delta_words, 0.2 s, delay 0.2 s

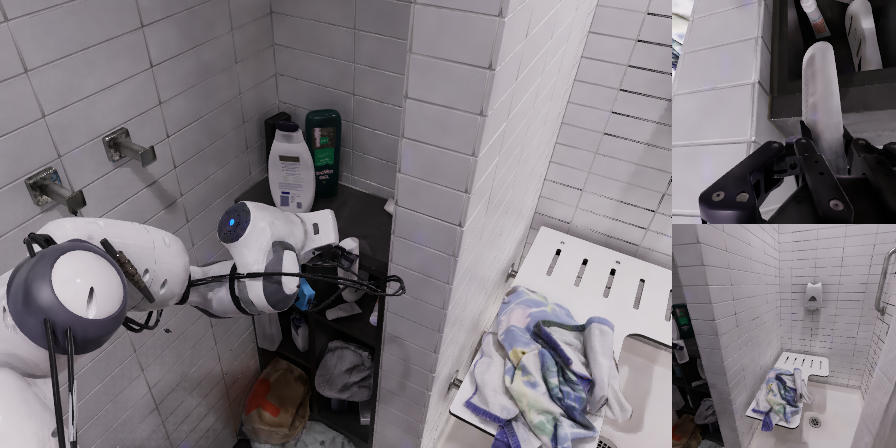R 27 749 817, 55 67 51, -68 0 73, 25. Camera 915, 0 63 78, 100 0 0

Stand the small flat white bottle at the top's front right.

R right 25 up 69 away 36 tipnear 2 ccw 3 tipleft 2 close 25
